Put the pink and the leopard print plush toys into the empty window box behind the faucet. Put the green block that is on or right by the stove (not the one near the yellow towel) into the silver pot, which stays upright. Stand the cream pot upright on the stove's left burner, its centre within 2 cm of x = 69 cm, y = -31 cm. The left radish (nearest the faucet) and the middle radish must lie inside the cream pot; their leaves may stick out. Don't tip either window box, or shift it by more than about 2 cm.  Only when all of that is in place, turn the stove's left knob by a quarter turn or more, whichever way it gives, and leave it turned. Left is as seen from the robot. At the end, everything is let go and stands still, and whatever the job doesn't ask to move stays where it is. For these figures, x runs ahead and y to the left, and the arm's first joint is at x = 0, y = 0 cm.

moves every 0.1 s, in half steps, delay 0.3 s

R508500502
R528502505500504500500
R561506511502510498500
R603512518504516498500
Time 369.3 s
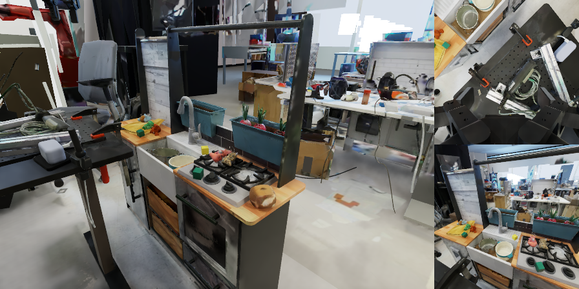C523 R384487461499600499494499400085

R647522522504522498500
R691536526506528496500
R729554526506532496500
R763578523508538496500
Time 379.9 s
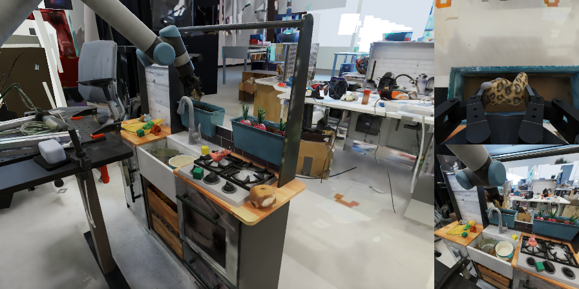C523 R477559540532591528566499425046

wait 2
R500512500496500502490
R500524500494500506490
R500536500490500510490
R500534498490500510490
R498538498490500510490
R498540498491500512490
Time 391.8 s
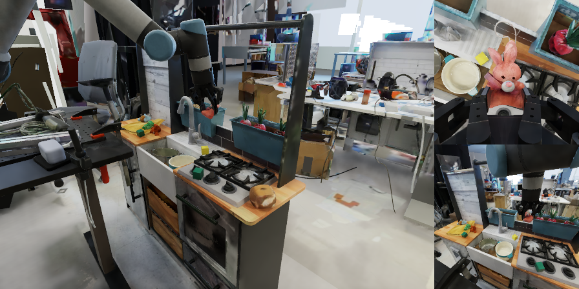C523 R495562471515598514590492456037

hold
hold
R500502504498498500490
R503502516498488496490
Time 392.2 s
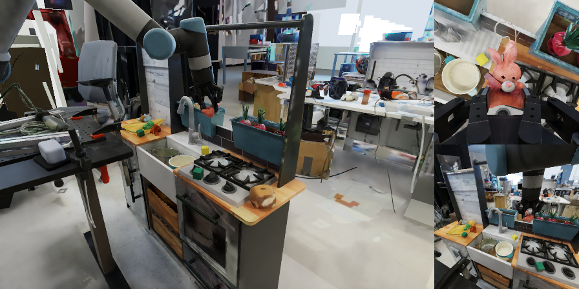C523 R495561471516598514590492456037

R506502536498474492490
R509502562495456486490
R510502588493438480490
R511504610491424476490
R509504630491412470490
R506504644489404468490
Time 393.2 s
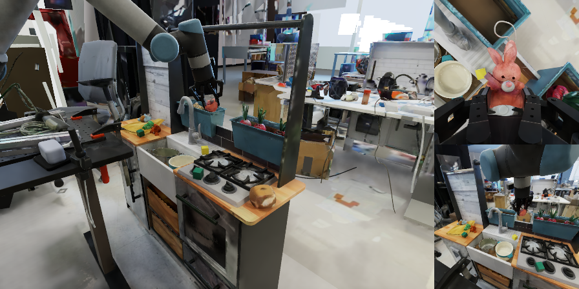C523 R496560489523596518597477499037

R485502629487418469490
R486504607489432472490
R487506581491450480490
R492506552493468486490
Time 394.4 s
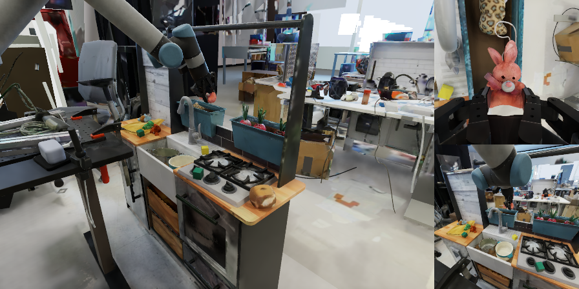C523 R494559518532591527568458560037

hold
hold
hold
hold
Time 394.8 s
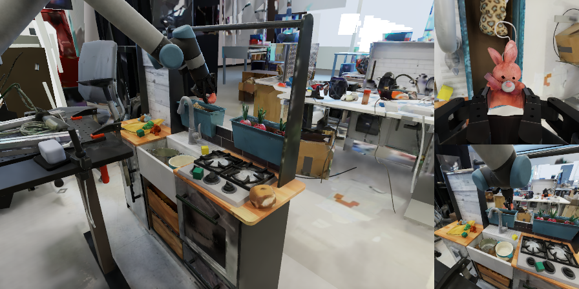C523 R494560519532591527568458561037

R502510500498500504490
R504522502494500508490
R504532504491500512490
R506540504489500514490
R506544506489500514490
R506548506487500515490
R504550506487500515490
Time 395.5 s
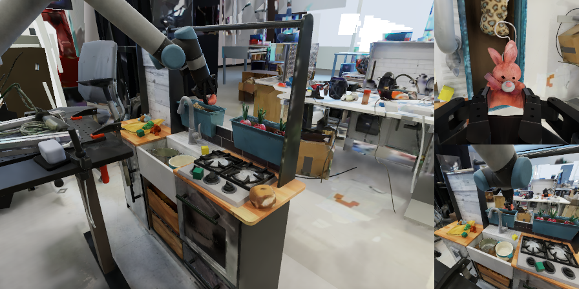C523 R495562519530592525569461561037

R504544504489502512490
R504544504489502514490
R504546502489502514490
R502544502489500514490
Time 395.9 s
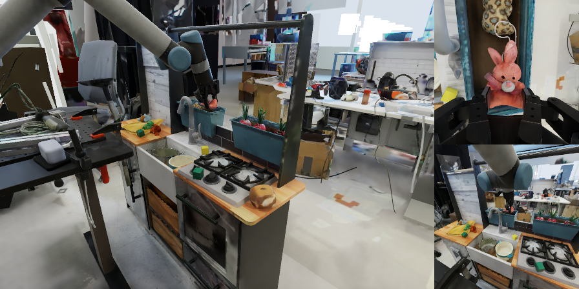C523 R496567520524595521571468563037

R502534502492500510514
R500522502494500506512
R500514500496500504512
R500508500498500502512
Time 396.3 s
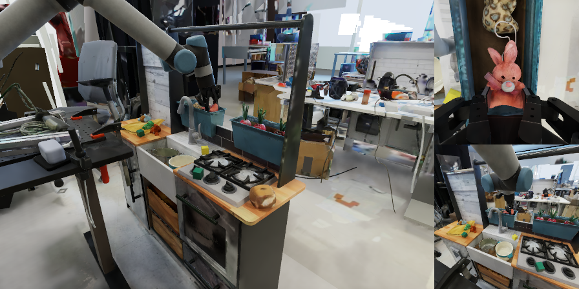C523 R496572520519597516573475564037

R500504498498500500511
hold
hold
hold
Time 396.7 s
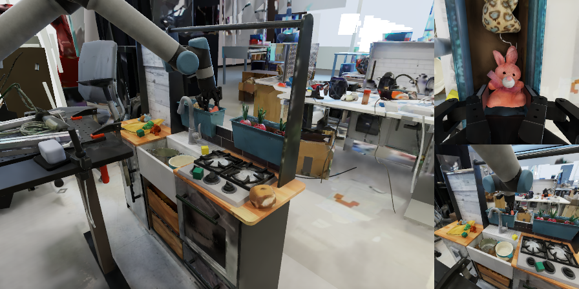C523 R496574521517597515573478565048

hold
hold
hold
hold
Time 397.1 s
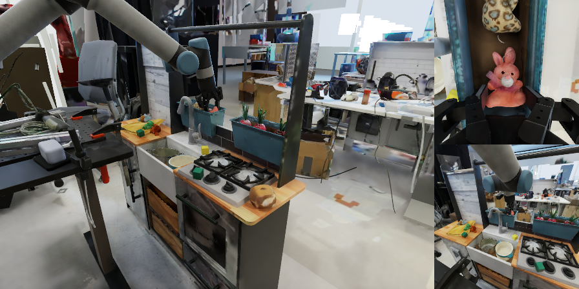C523 R496575520517598514573478565049

hold
R498476500508500494500
R498448500513500485500
R489414486521506479500
R483382473527512475500
R465370441525526483509
R450368416524536493508
R437372395520546503508
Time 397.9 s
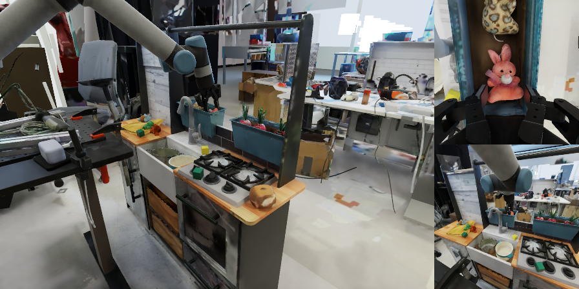C523 R496572520520596517572474564049

R448402412514538505508
R444406406514540509500
R448416412512538509500
R448418412512536509500
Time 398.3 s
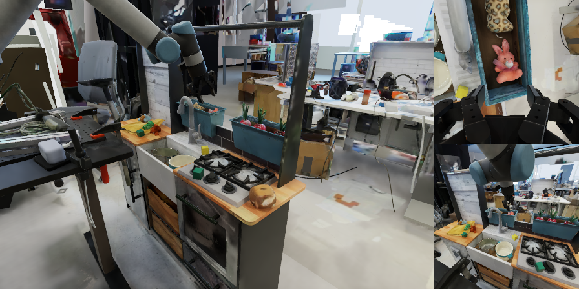C523 R490556512528593524578464550057

R461436434508528508500
R474454453506520504500
R487470473504512502500
R493482486502506500500
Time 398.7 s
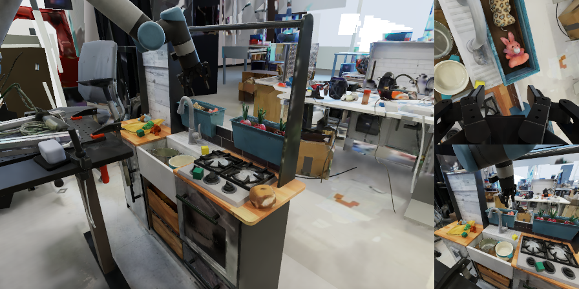C523 R484547501528593524587465536058

R498488492
R500490496
R502490496
R502492498
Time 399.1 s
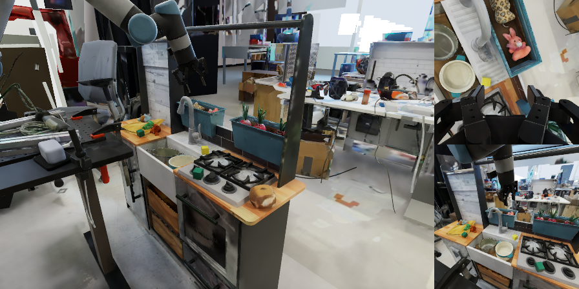C523 R481544497528593524589465530058

R502496500
hold
hold
hold
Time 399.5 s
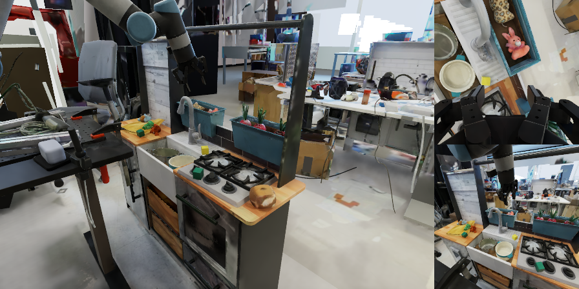C523 R481542497529593524589465529058

hold
R512532463498510508500
R537608370491538522500
R553704248484574543500
R548690264486568539500
R532652312487554531500
R514688261486568539500
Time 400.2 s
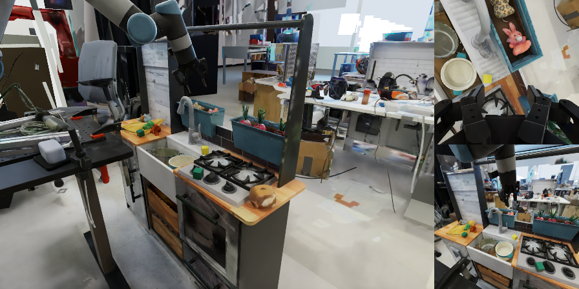C523 R483546491527594521592468524058

R504644318487552531500
R488682262486568539500
R484642317487552531500
R477632331489548528500
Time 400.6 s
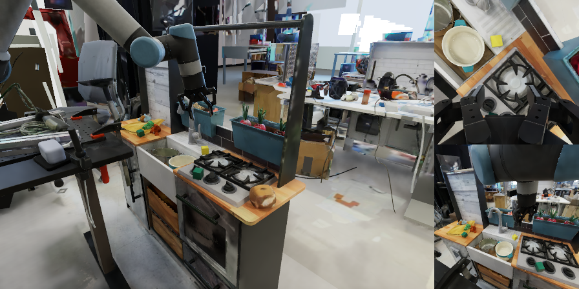C523 R488568464516598510599484499058

R481592385493534520500
R485560425495522514500
R490536458496512508500
R495520478498506504500
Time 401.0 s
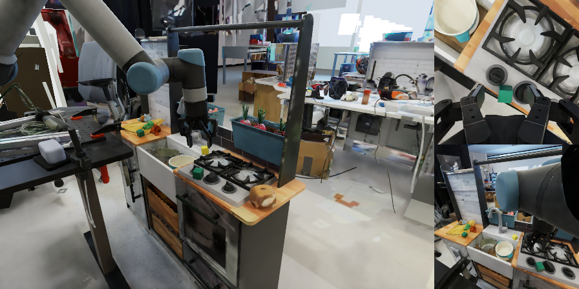C523 R487586441504600502597497477058

R498512490
R500508494
R500506496
hold
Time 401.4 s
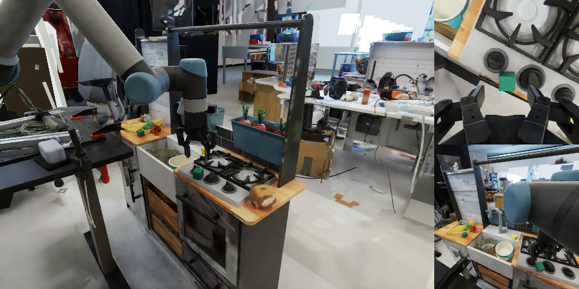C523 R485591434500600501595500470058

hold
hold
hold
hold
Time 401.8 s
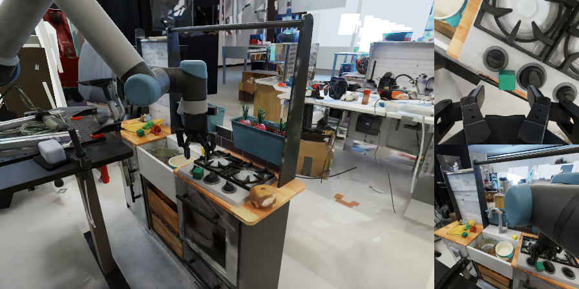C523 R485592433499600500595501470058

R500510500504500498482
R500522500508502498482
R500534498510502496482
R498542496512504497490
R496538496510502498494
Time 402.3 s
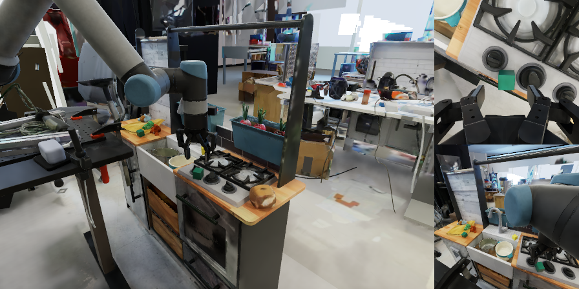C523 R485592433499600500595501470058

R496540498508502500500
R496542500
R496546502
R496548502
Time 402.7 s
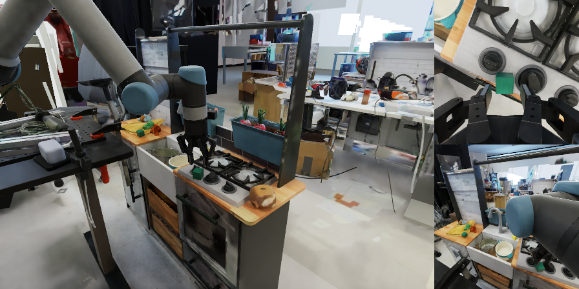C523 R486596433502600505595500469040

R498536502502500500460
R498524502502500500460
R498514502502500500460
R498508502
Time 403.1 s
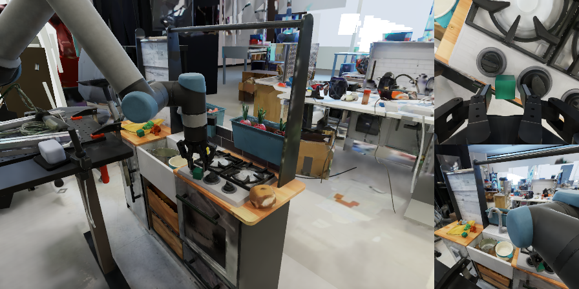C523 R485600433501600506595501468040

R498504502500500500472
R498502502500500500473
R496502502500500500473
R496502502
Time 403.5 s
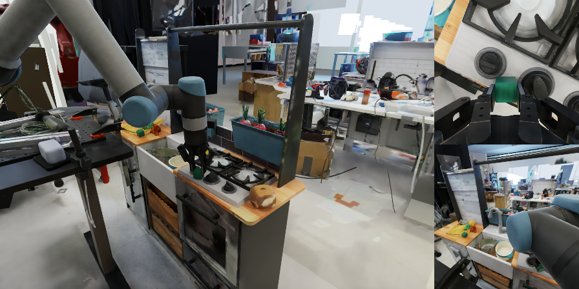C523 R486603433502600507595500468027

R496502502
R496502502
R496502502
R494468504
R492432506500502500490
R485392529500510500490
R482360551498518496490
R479358565498524496490
R477364575498526494490
R480398559498522496490
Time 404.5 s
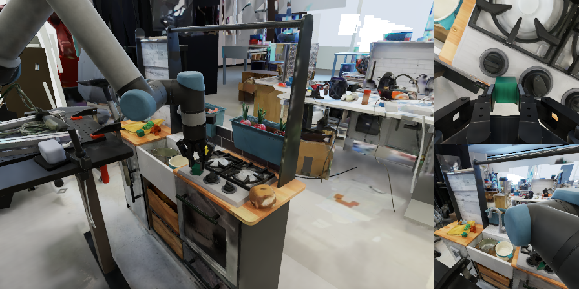C523 R484597434502600507594501467027

R488430541498514496490
R493458524498508498490
R499474512
R500484506
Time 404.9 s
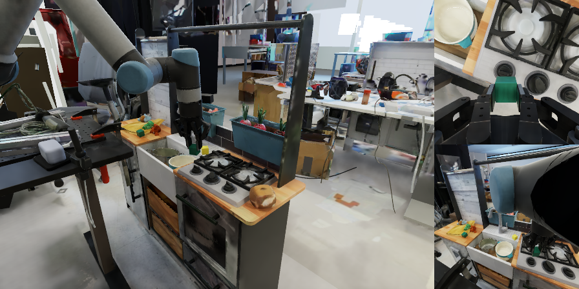C523 R482583442504600506591499458027

R500488504
R502490502
R502492500
R502496500
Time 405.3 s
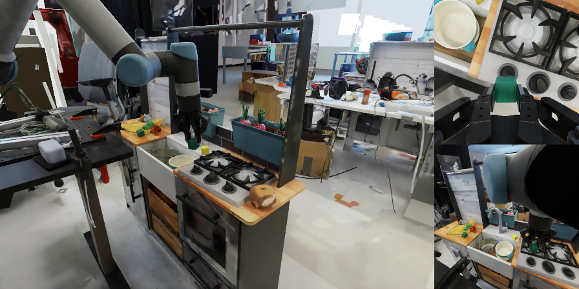C523 R481579444504600505589498455027

hold
hold
hold
R498506510
